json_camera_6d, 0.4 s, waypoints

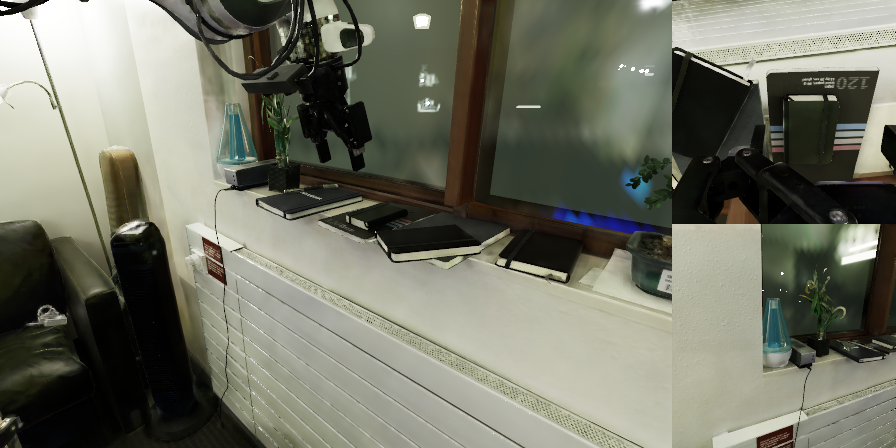R 9 -100 609, 22 85 49, -62 -26 74, 83. Camera 250, -2 -94 -34
{"arm": {"position": [0.009, -0.100, 0.609], "rotation": [-0.754, 0.465, -0.464, -0.618, -0.263, 0.741], "gripper": 0.083}}

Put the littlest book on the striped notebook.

{"arm": {"position": [0.012, -0.100, 0.606], "rotation": [-0.755, 0.458, -0.469, -0.619, -0.260, 0.741], "gripper": 0.083}}
